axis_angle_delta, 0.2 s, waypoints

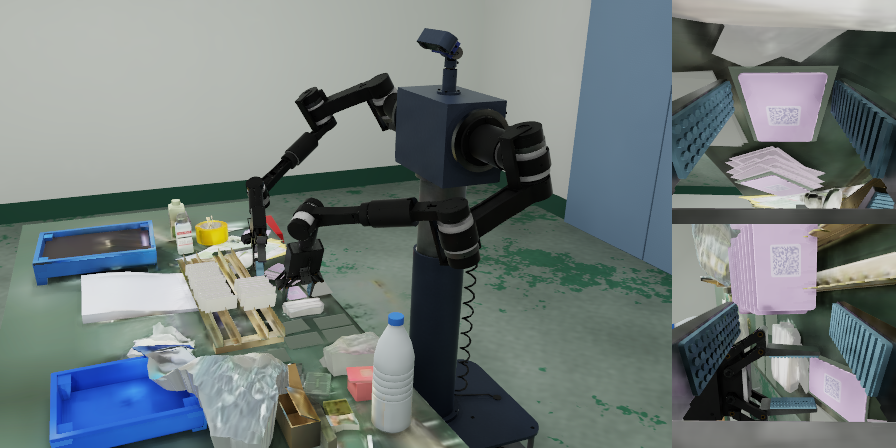R 538 -72 83, 18 87 -45, 0 -46 -89, 62. L 452 -8 13, 0 -45 -89, 100 2 -1, 65. Camera 954 1670 866, -33 -88 -34, -94 35 0

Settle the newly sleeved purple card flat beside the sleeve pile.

right position: 0.0 0.0 0.0; gripper: 6.4
left position: 0.0 0.0 0.0; rotation: -0.93 0.33 0.19 0.1; gripper: 5.7
